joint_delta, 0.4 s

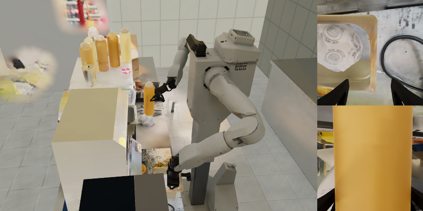R joints -32 -85 78 141 118 -8 41, 402 -210 315, 88 31 -35, -34 94 -1, 73. L joints 34 99 -75 -112 -84 -43 3, 334 507 167, 8 -15 -98, 13 98 -14, 55. Camera 529 1580 1467, -9 -82 -56, -99 11 0

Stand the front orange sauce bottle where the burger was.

R565571484451559501496487 L500500500500500500500501
